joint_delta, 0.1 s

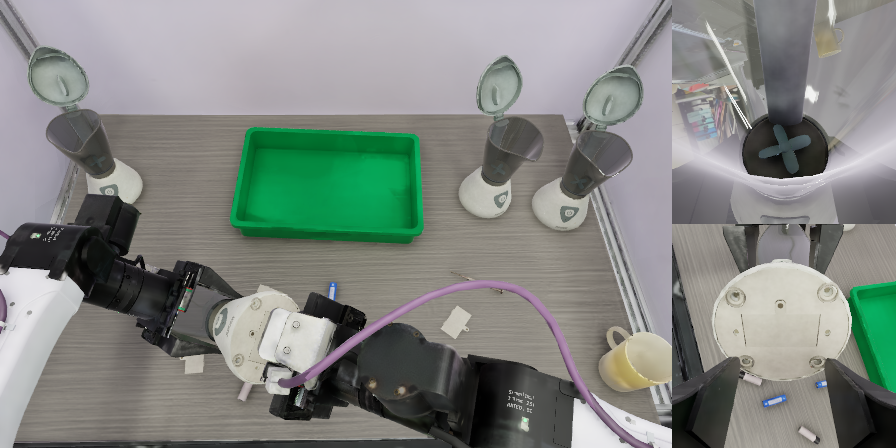R joints 72 71 75 -27 8 -14, 148 53 318, 41 83 -38, 91 -32 27, 64. L joints -5 79 74 -83 46 -70, 200 141 245, -5 -72 -69, 91 -32 28, 61. Camera -3 7 850, 50 -1 -86, -1 -100 1

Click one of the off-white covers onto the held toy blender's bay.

R507504517496506501501 L500500501500500500460
